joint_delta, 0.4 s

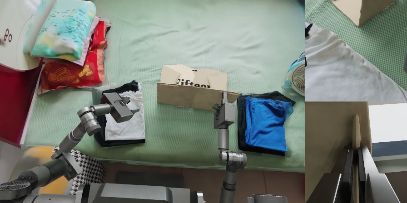R joints 94 -87 -85 -118 0 28 -83, 536 -351 274, 99 -8 7, -8 -6 100, 4. L joints -111 -90 138 -125 -12 92 -10, 500 98 180, 47 -53 -70, -75 -66 0, 80. Camera 42 -40 1194, 43 3 -90, 6 -100 -1

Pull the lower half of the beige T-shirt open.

R481498500500495469505496
